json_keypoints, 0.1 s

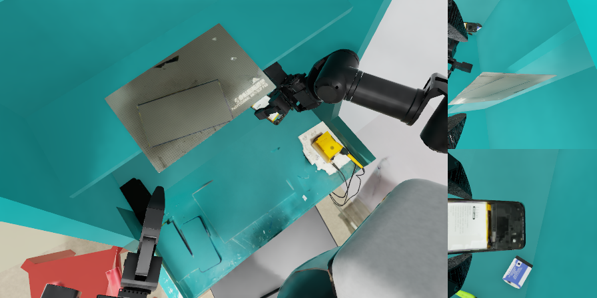R 538 -162 92, 38 18 -91, 43 -90 1, 72. L 329 223 504, 83 -51 -25, 8 -34 94, 91. Camera 209 151 1083, 24 -12 -96, -43 -90 0
{"right": {"points": [491.9, -182.7, 201.0, 517.8, -119.8, 91.8, 557.5, -203.2, 92.3]}, "left": {"points": [229.7, 283.8, 533.9, 333.0, 204.4, 556.4, 324.6, 241.7, 452.1]}}

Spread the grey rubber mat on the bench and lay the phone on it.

{"right": {"points": [491.9, -182.7, 201.1, 522.1, -129.0, 91.9, 553.1, -194.1, 92.3]}, "left": {"points": [239.1, 280.5, 531.1, 341.2, 206.0, 539.4, 335.1, 233.1, 463.5]}}
